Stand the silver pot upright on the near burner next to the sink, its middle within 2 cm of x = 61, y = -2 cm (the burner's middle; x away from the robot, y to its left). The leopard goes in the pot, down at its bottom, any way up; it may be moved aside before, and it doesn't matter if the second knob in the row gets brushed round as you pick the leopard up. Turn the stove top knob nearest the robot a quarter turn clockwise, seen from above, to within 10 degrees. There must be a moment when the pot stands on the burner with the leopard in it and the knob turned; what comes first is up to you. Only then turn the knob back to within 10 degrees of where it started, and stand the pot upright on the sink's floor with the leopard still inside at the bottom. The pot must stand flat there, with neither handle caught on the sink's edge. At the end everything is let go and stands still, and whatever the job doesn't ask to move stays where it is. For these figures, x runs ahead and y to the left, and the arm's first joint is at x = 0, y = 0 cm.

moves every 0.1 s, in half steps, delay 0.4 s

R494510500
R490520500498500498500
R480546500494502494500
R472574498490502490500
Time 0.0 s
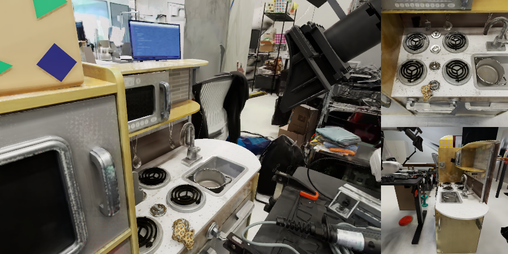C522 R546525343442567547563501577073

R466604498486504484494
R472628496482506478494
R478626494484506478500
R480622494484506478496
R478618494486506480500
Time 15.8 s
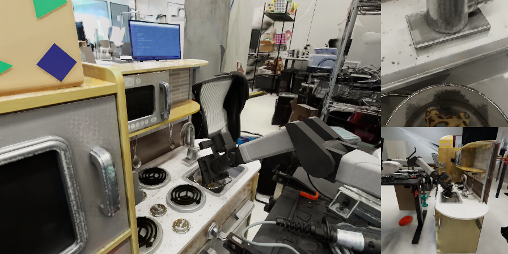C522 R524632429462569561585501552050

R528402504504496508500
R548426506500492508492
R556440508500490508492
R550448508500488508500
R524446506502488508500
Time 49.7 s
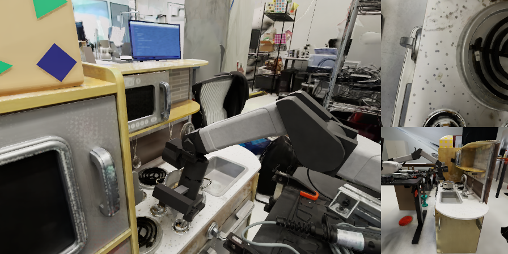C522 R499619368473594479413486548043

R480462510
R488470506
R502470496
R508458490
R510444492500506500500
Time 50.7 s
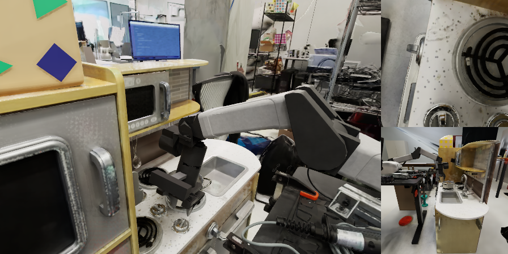C522 R499608366476594477413490548043

R532466508488560510500
R538472512486562510500
R538472514486564512500
R536470514486564514500
R534468512486564514500
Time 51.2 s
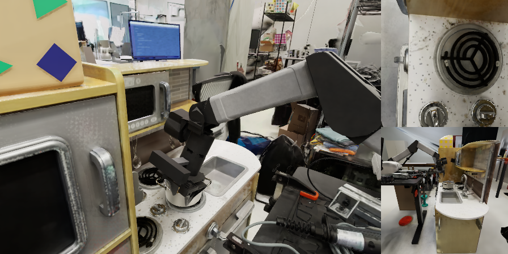C522 R498599366461591485428480566043

R534468512486564512500
R534470512486564512500
R536472514488564512500
R540474518488564512495
R540474520488566512495
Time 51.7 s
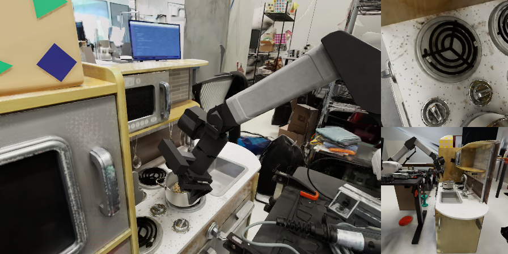C522 R502598367450586494453479586043

R540474520490566512500
R540474520490566512500
R540474520490564510500
R542476522490564512500
R536478520492550508500
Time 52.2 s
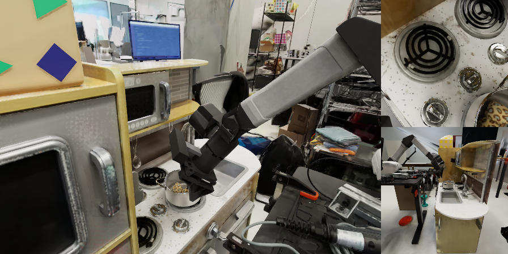C522 R505596368441580508490483598036

R534478520494546508500
R532476520496544508500
R532476520496542508500
R530476520496540508500
R528476520498534508500
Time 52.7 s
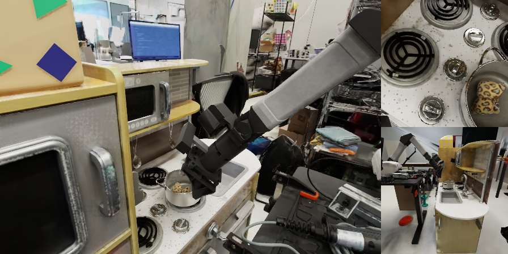C522 R508595368440578520519489598036

R526478518500528506500
R524478516502522504500
R522478516502516502500
R520478516502514502500
R518478516504512502500
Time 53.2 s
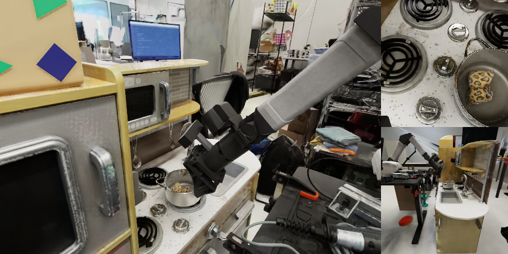C522 R510594369441576527535494593036

R518478516504512502500
R516482514504510502500
R510490510502506502500
R506500504
R502504498
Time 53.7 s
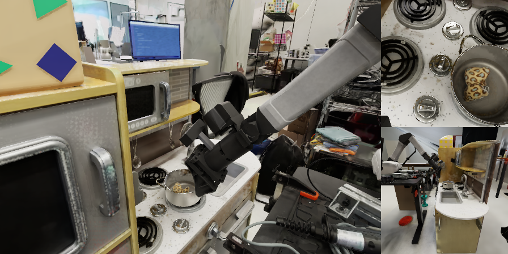C522 R511593369442576529539494592036

R500504498
hold
hold
hold
hold
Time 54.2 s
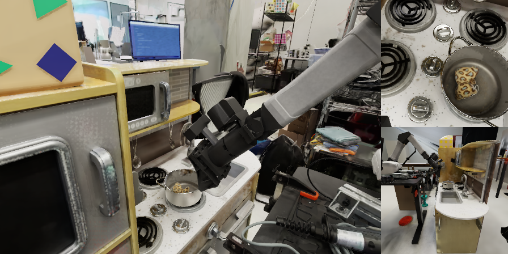C522 R513591371443575533542493590036

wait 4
R494504500
R488504504500502500500
R474506510500506500500
R460508516500508500500
R442512526500512500496
R434522524498514498500
R428532518498516496500
R428534516498516496500
R432542518498514498500
R438550522500512498500
R450566520498508498500
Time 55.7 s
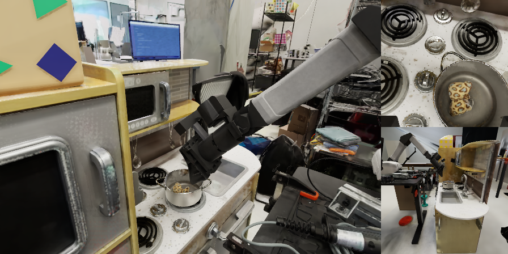C522 R506590377444574537548493587030

R458578514
R468582506
R472578502
R474562498
R476550496
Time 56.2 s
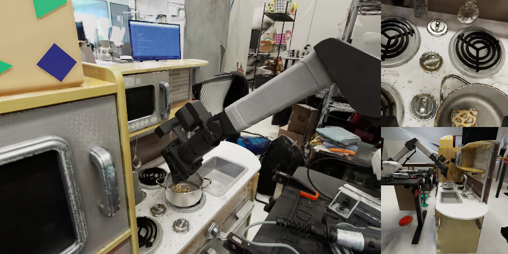C522 R494598383447574541554493584031

R478532494
R480524492
R480520492
R482520492
R482522490
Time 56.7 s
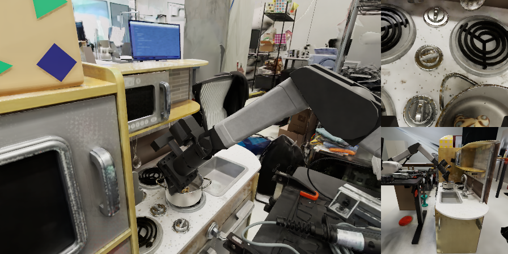C522 R492607384448576540555493583031

R484522490
R488522488500498498469
R494514492500498498469
R498504500500500500484
R500500506500500500495
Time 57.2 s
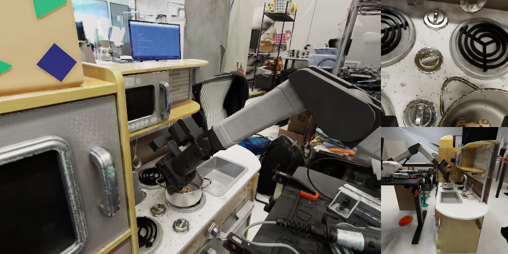C522 R490608384448575541555493583031

R502500506500500500495
R502500504500500500495
R502486502
R500474502
R500450502
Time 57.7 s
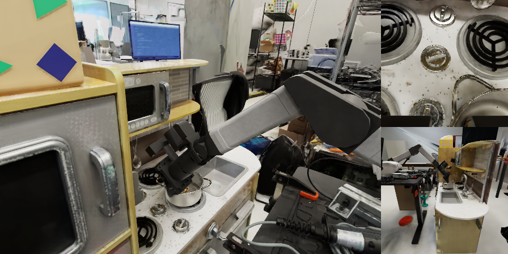C522 R489610383448575540554493584005

R498426504
R506416514
R510406528506496506495
R522408552508492510495
R540414574508490510495
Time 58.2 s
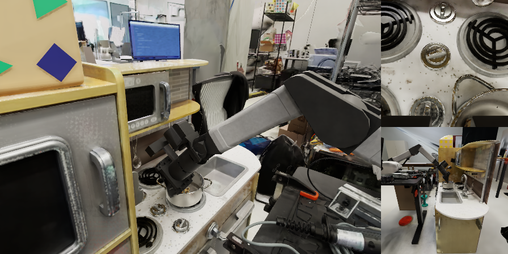C522 R491610382450578538554493584005

R542424570508490510495
R548434570508488508495
R546438562506482506495
R546438562506480506495
R532436552508482508495
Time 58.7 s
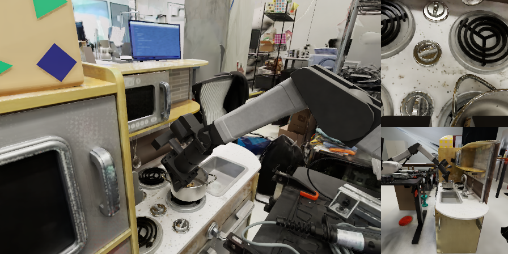C522 R497606389450578537553494584005

R528432564512482510495
R530432568512480510495
R536434576510480510495
R530444564510484510495
R536462564510484508495
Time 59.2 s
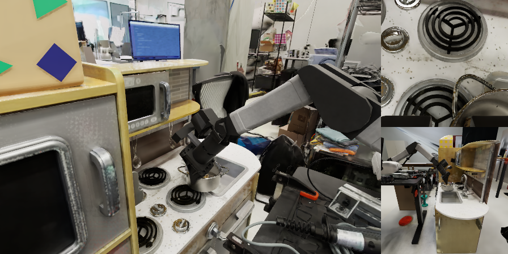C522 R508607398449580533549495587005

R542484556506482504495
R534490546504482504495
R534514542504484502495
R534534538502484502495
R522558524502486502495
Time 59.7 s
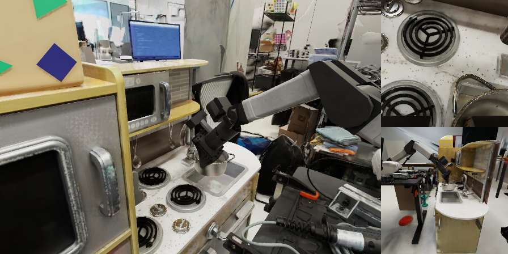C522 R516600411444577532543494590005

R514574512502488502495
R506560506502492502495
R500548506502492502495
R496532514506494504495
R492520520508494506495
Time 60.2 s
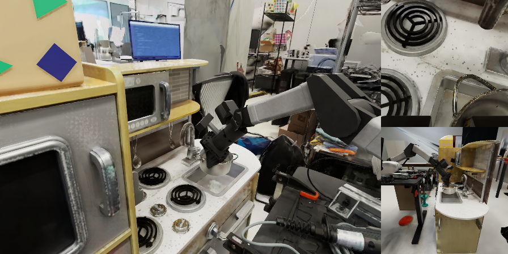C522 R522609417442576529539494592005

R494514518506496506495
R494512516506496504495
R496510514506496504495
R496508514504496504495
R496504514504496504495
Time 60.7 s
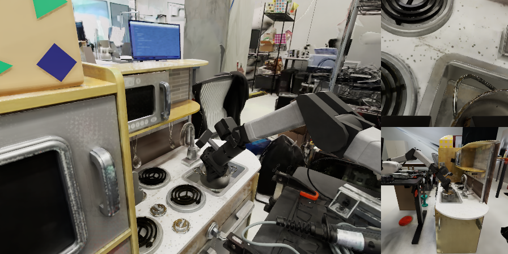C522 R522620416443577528537495593005

R498498512504496504495
R500500508504496502495
R498502510504496502495
R498504510504496502495
R500500510504496502495
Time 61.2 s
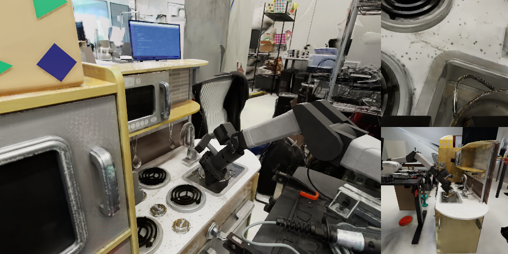C522 R521625417442576528537494593005

R500494508
R498488510504496504495
R498486510504496504495
R498486510504496504495
R498486510504496504495
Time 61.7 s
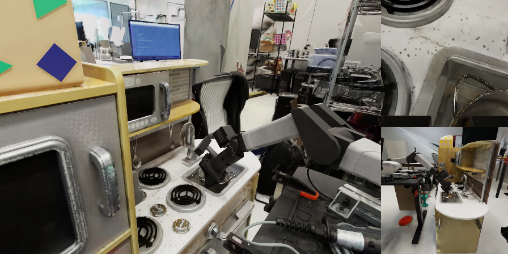C522 R521627417442577528537495593005

R500486510504496502495
R502488510
R502488510
R502490508
R500494504
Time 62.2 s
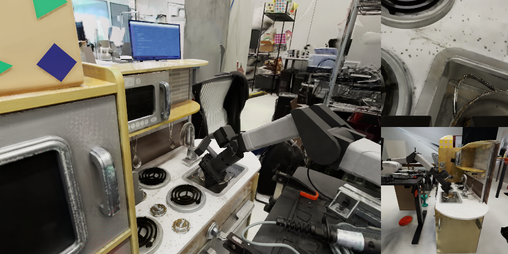C522 R521627417441576527536494593005

R498494502
R498496500
hold
R500502496
hold
